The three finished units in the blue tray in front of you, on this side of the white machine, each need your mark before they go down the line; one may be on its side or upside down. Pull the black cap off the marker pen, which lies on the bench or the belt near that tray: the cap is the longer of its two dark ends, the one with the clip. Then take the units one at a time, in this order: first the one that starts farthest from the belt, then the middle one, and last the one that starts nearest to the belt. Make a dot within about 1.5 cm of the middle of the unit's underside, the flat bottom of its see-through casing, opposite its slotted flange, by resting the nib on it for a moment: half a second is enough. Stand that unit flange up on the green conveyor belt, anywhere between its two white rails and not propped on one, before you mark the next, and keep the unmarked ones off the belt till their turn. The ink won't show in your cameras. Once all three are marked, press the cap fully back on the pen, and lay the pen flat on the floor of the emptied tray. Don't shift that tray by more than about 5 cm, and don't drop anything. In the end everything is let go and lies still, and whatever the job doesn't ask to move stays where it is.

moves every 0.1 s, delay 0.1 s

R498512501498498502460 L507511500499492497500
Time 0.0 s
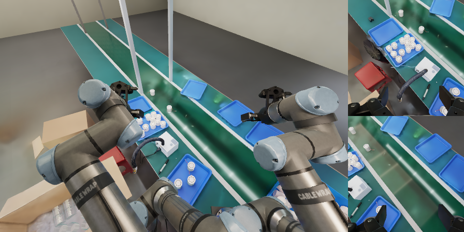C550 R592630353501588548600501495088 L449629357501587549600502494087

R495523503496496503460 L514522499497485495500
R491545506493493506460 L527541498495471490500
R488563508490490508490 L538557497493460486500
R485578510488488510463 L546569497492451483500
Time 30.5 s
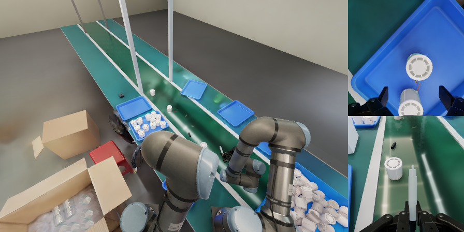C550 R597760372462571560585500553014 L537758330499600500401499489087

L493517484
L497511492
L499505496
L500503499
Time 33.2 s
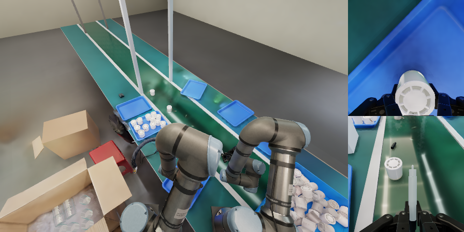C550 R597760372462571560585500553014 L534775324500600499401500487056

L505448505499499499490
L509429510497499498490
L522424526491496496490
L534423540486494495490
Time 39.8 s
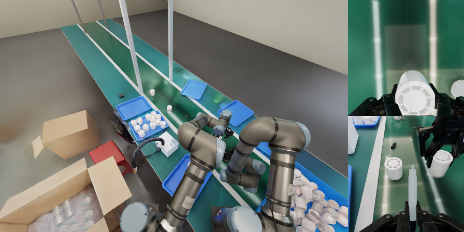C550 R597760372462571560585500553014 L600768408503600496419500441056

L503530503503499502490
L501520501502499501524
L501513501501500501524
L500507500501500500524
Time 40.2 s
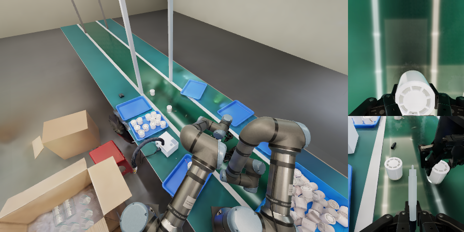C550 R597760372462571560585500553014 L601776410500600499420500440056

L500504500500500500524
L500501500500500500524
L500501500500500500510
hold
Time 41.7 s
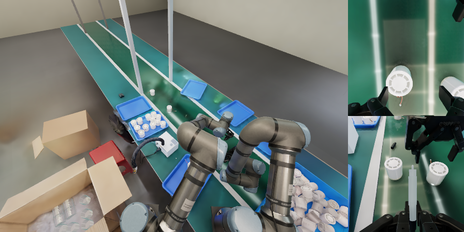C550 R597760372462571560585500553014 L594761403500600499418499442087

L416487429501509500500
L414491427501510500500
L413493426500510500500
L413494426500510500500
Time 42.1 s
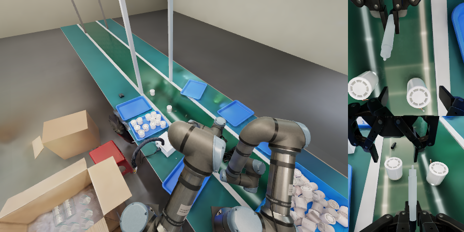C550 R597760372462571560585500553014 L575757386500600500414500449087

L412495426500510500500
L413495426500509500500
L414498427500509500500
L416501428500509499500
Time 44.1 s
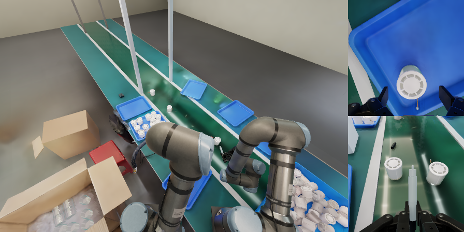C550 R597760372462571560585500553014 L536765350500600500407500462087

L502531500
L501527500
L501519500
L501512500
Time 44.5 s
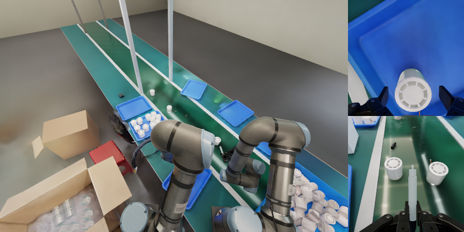C550 R597760372462571560585500553014 L536772350500600500407500462087

L501507500500500500460
L501504500500500500460
L501502500500500500460
hold
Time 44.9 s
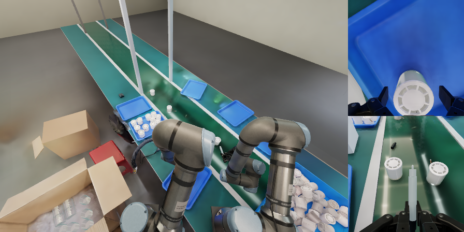C550 R597760372462571560585500553014 L536775350500600500407500462083

L501501500500500500460
L501500500500500500460
L500500500500500500460
L500500500500500500460
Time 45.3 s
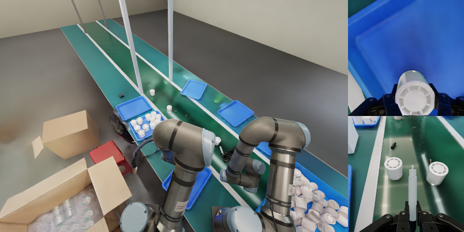C550 R597760372462571560585500553014 L536775350500600500407500462056

L500485500500500500460
L500470500
L512448509496501497490
L523430517492502495490
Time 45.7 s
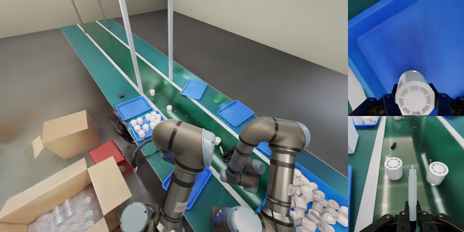C550 R597760372462571560585500553014 L537772350500600500407500462056

L539422529486504490490
L551419539481505487490
L561421546478506484490
L567423551476506483490
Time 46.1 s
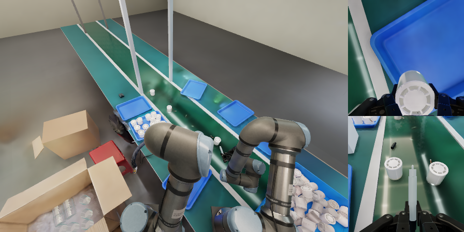C550 R597760372462571560585500553014 L545756357507599490406503465056

L573431556474507481490
L578438559472507480490
L582452562470507479490
L585463565469507478490
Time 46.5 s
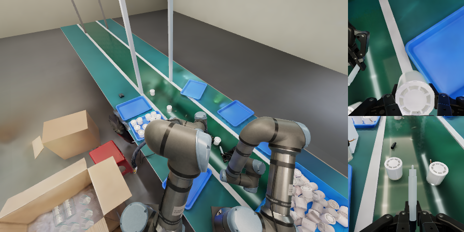C550 R597760372462571560585500553014 L562740371521593469406511469056

L581479555471507480490
L576491545474506481490
L558505524481504487490
L543515505488503491490
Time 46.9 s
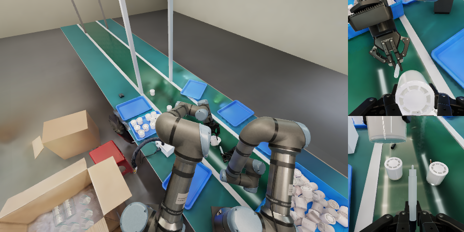C550 R597760372462571560585500553014 L581734385534577447407521471056

L527515496493502495490
L515511494497501498490
L507506495
L503502497
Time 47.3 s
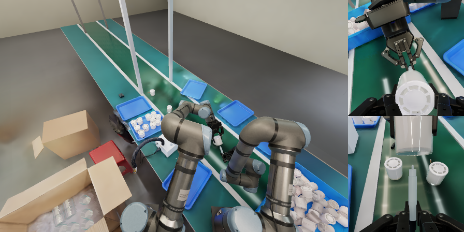C550 R597760372462571560585500553014 L589737386537571440407524471056

hold
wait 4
L500502497
L500504495
L501506494
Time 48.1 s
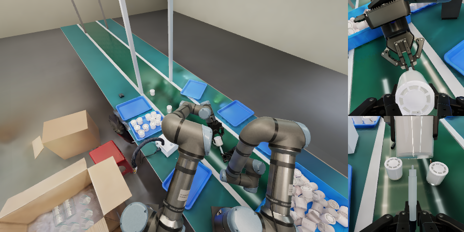C550 R597760372462571560585500553014 L590738385537571440407524471056

L501506493
L502505494
L503505494
L502503496
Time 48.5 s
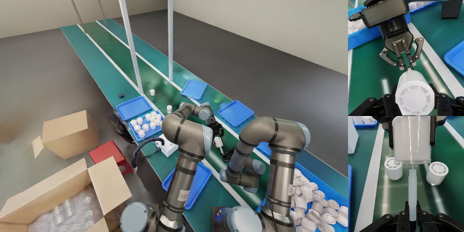C550 R597760372462571560585500553014 L590740383537571440407524471056

L502502497
L502501498
L502500498
L501500498
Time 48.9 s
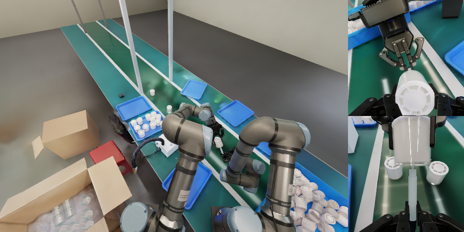C550 R597760372463571560585500553014 L590740383537571440407524471056

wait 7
L496491507
L492483516
L484485540509499506490
L477489563518498512490
L474505579528496517490
L473519590534496521490
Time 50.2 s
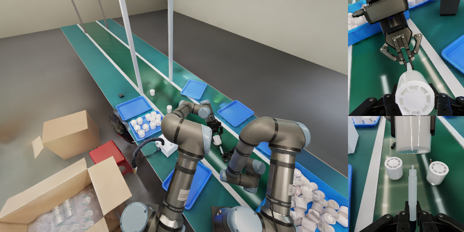C550 R597760372462571560585500553014 L587738390534576444407521472056

L474536590536495522490
L475551588536495522490
L478565581533495521490
L479573576531496519490
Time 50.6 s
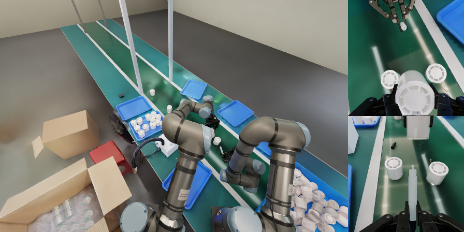C550 R597760372462571560585500553014 L580746411520593469404511473056

L482576567527496517490
L483577559524497515490
L488566542518498511490
L492555527512498507490
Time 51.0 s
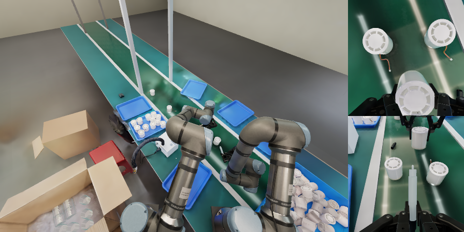C550 R597759372462571560585500553014 L575764427505600492404503472056

L496541515507499504490
L498531508503499502490
L499520504502500501524
L500513503501500501524
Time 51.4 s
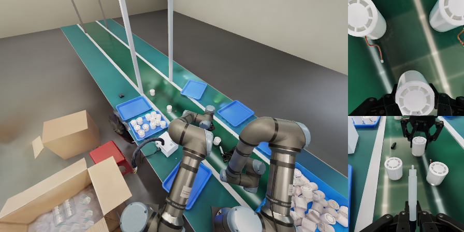C550 R597759372462571560585500553014 L573775432501600499404500471056

L500507502501500501524
L500504502500500500524
L500502501500500500524
L500501501500500500510
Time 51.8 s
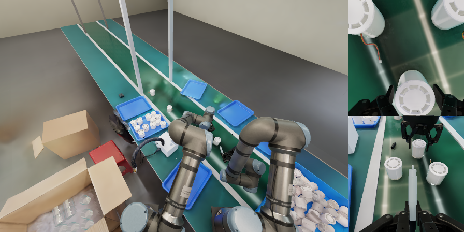C550 R597760372462571560585500553014 L573777432500600500404500471075

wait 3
L499488500
L499476500
L495453500
L491433500
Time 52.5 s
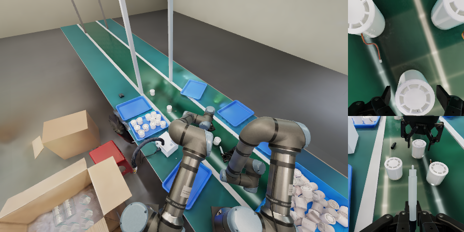C550 R597760372462571560585500553014 L573776432500600500404500471080

L467442500
L445456499500501500500
L426481499500502500460
L414502499500502500460
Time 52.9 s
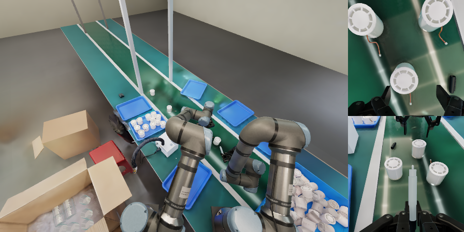C550 R597760372462571560585500553014 L567763432500600499404500471080

L419524498500502500460
L426541498
L448546498501501500463
L466547499501501500480
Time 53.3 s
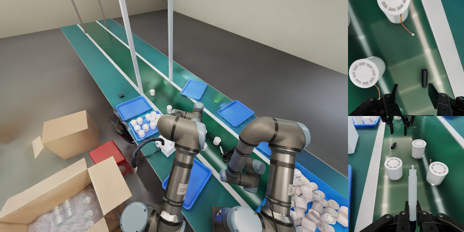C550 R597760372462571560585500553014 L548767431500600499404500472048

L481537498500501500495
L490525498
L495514499
L498507499
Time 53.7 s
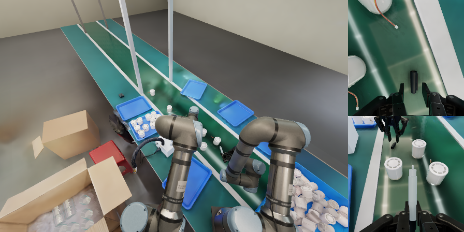C550 R597760372462571560585500553014 L541776431500600500404500473035

L499504499
hold
hold
hold
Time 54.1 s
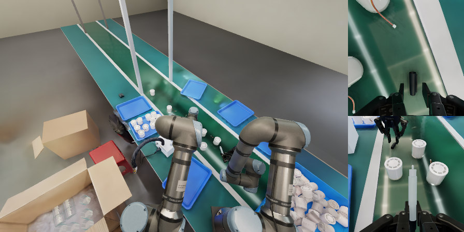C550 R597760372462571560585500553014 L541778431500600500404500473036

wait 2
L499505501
L499510502
L499514502
L499515502
L500512502
L500508502
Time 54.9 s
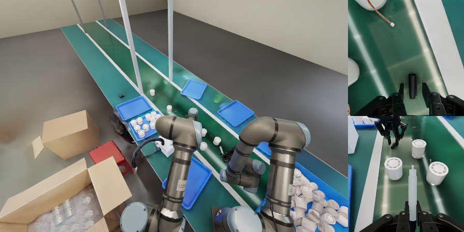C550 R597760372462571560585500553014 L541781431500600499404500473036

L500505501501500500464
L500503501501500500464
L500501501501500500464
hold
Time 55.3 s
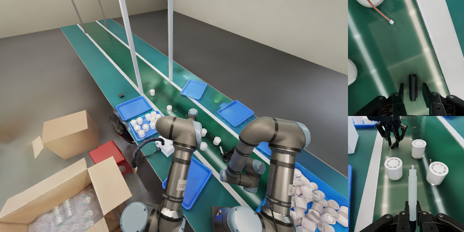C550 R597760372462571560585500553014 L541782431500600500404500473032

L500500500500500500471
L500500500500500500485
L500500500499500500485
L500485500499500500485
L500471500
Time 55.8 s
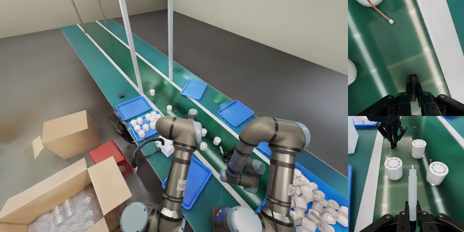C550 R597760372462571560585500553014 L541782431500600500404500473014

L502445499500499499490
L504421499
R494498501495498500490 L517410490504496494490
R488496501491495499490 L529404482507493489490
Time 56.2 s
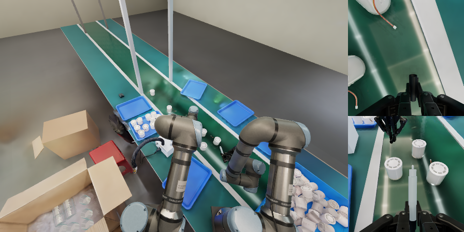C550 R597760372462571560585500553014 L541772431500600500404500473014

R476491503483490498490 L546408471511489483490
R466487503476486498490 L558414464514486478490
R457484503470482497490 L564422455518482472490
R451480504465480497490 L566428448520479468490
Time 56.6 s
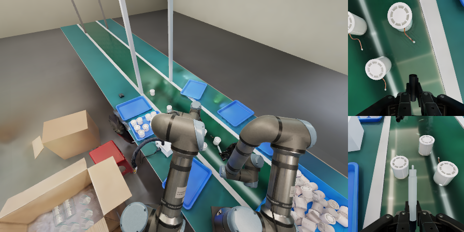C550 R592758372460578548581506559014 L550751426512599508407514466014

R448478504463478496490 L541443444523475463490
R446476503461477496490 L515457441525473459490
R444474503460476496490 L476479446525474459490
R443473503460476496490 L445495452525475460490
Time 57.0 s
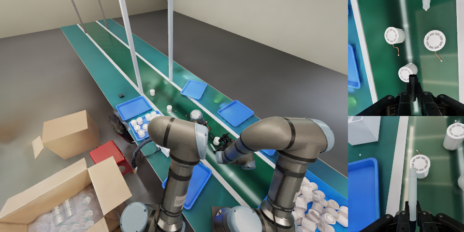C550 R581755373457589516571522567014 L562738414534589532424546454014

R445473503461477496490 L422508457523476462490
R448473503462478496490 L408517461523477464490
R457476502469481496490 L424517460519481471490
R465480502474484497490 L445514459515485477490
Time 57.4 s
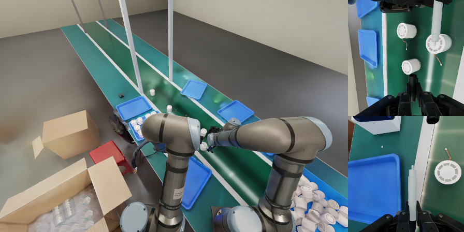C550 R567749374461590478559542569014 L549739405548569554449573453014

R476487500483489498490 L464508466511490484490
R485492500489493499490 L481503476506494490490
R492495500494497499490 L491501486503497495490
R496498500497498500490 L496500493502499497490
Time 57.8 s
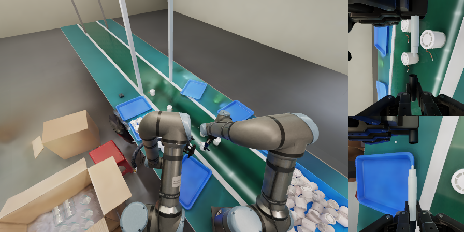C550 R561746374467585460553552567014 L539742396552555566466584457014

R498499500 L499500497
hold
hold
hold
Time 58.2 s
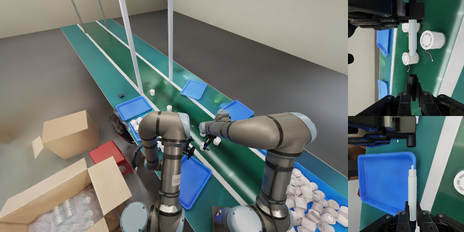C550 R560745374467585458552553567014 L538742395552553567467585458014

hold
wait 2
L503500499
L506500497
L511500494
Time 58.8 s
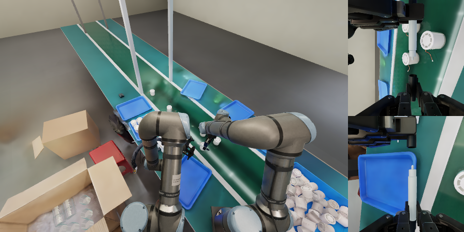C550 R560745374467584458552554567014 L538742395553553567468585459014

L514500491
L515499489
L515499488
L514500488
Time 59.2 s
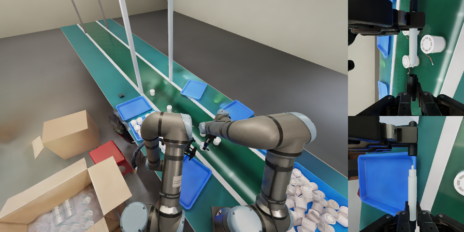C550 R560745374467585458552553567014 L541742393552553567468585458014

L513500489
L512500489
L512500490
L511500490
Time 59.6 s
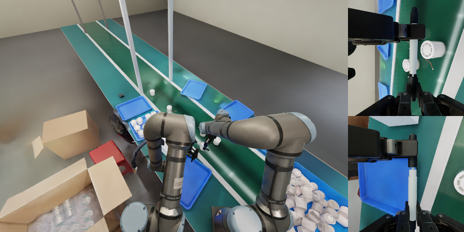C550 R560745374467585458552553567014 L545742391552553567467585458014

L512500490
L509500492
L506500495
L504499496
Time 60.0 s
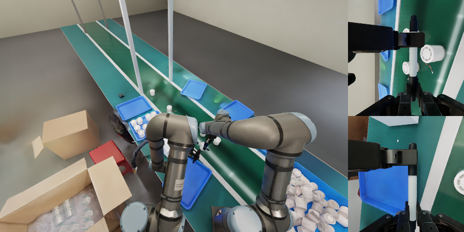C550 R560745374467584458552553567014 L547742389552553567467585458014

L502499498
L502499498
L502499498
L502499498
L502499498
L502499498
L502499498
L502499498
L502499498
L502499498
L500499500
L498499502
L498499502
L498500502
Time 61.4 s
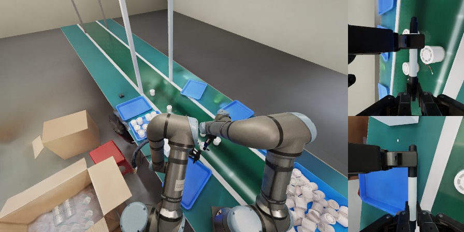C550 R560745374467584457552554567014 L547742389552553567468585458014

L498500502
L498500501
hold
hold
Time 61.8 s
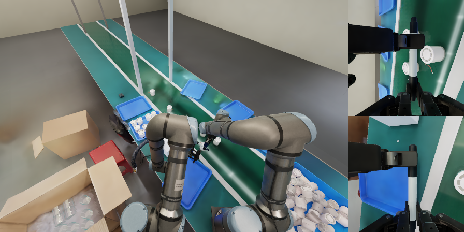C550 R560745374467584458552553567014 L547742389553553567468585459014

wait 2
L501500499
L502500498
R501500500500500499527 L502500498
R501500500500500499527 L502500498
R501500500500500499527 L502500499
R500500500500501500527 L502500499
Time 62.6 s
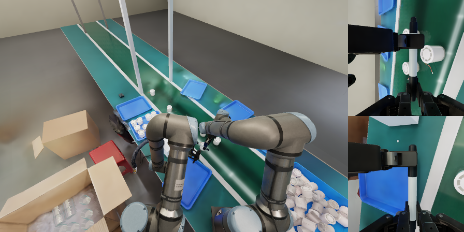C550 R560745374468585458552553567018 L547742389552553567467585459014

R499499500500501500517 L502500499
hold
hold
hold
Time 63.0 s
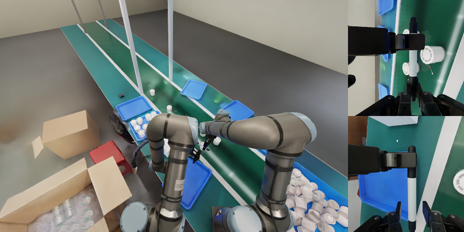C550 R560745374468585458552553567040 L547742388552553567468585459014

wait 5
R504491505
R508481510
R514468516 L491502488497500503490
R518458521 L484504476494500506490
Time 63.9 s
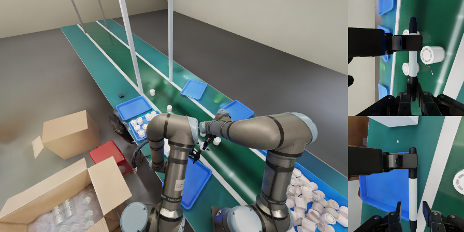C550 R560743375468585458552553566040 L547742388552553567467585458014

R519456521 L477517460482500516490
R518456521 L472529448472500524490
R514467515 L470540438462500532490
R509478510 L469548431456500536490
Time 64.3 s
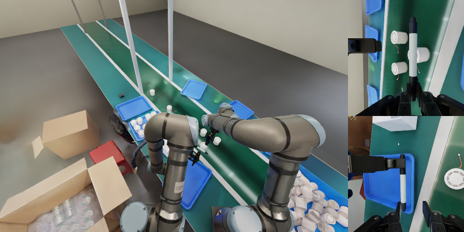C550 R564734380468585458552553566040 L543746381546566559459575448014

R506488506 L468551426453500539490
R503494503 L467551424452500540490
R502497502 L471557432457501536490
R502498501 L474563441463501532490
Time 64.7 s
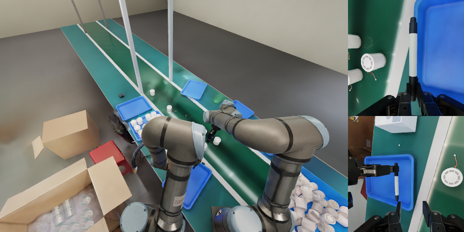C550 R566730382468585458552553566040 L537759365523593528443536426014

R501499501 L481557458474501523490
L488551473484501515490
L493540485491500508490
L497531492496500504490
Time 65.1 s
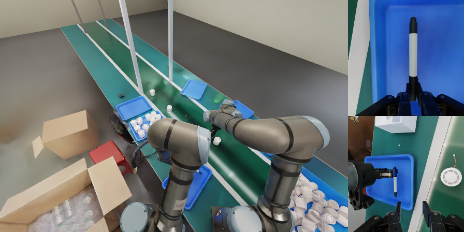C550 R566729382468585458552553567040 L532773353503600503439504421014

L499521496498500502519
L500513498499500501519
L500507499500500501519
L500504500500500500519
